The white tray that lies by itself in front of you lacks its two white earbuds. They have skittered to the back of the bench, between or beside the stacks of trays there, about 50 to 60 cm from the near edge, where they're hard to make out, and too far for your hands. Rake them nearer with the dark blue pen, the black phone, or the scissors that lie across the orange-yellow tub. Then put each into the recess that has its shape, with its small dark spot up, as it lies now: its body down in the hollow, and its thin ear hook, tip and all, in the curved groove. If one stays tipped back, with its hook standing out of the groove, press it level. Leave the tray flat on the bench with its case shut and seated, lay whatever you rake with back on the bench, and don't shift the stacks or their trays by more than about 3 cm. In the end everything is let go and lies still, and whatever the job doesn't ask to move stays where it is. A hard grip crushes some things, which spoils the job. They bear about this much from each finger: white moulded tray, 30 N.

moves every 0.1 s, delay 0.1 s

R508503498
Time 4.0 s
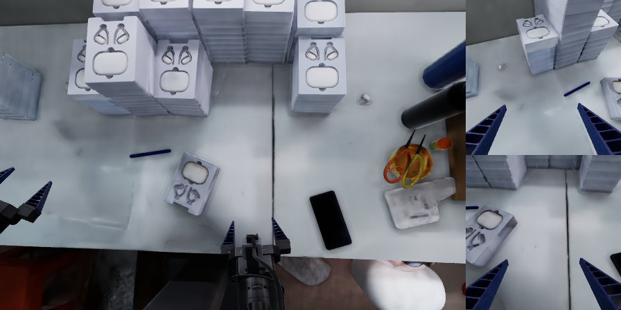C581 R496686231492560579600501510104e508619114 L365652261527556578594500467104e340627144

R515505496501499500500
R533511491501497500500
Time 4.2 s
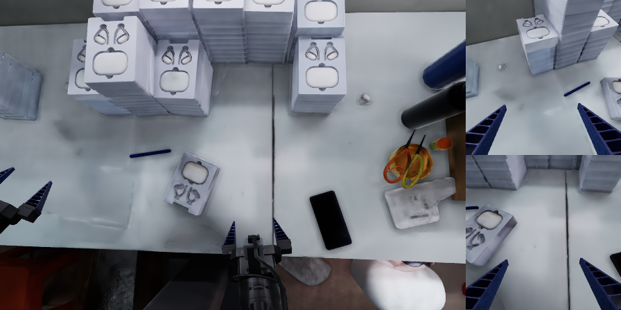C581 R499687230491560580599501511104e512617114 L365652261527556578594500467104e340627144

R545516488501496500500
R556520485501496498500
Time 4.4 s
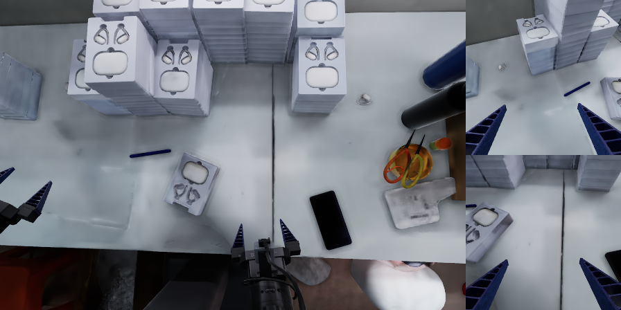C581 R507689228488558580599502514104e522612115 L365652261527556578594500467104e340627144

R557521484502496499500
R559522483501496499500
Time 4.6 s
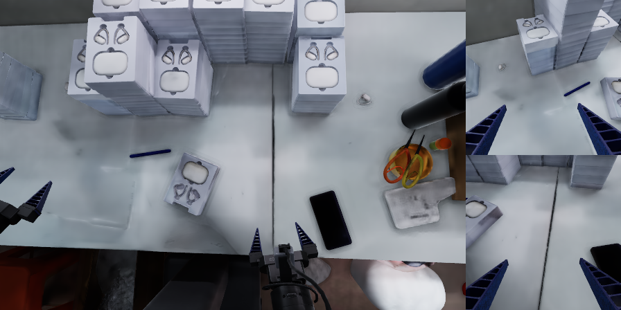C581 R518693225485557581599501517104e533606119 L365652261527556578594500467104e340627144

R559522483501496499500
R558522484501496499500
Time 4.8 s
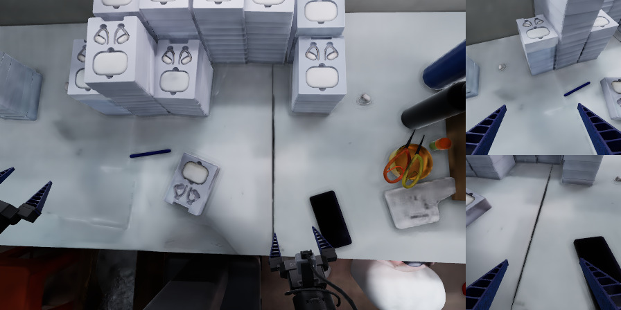C581 R530697222483555582598501520104e542601125 L365652261527556578594500467104e340627144

R558523483501496499500
R555521484501496499500
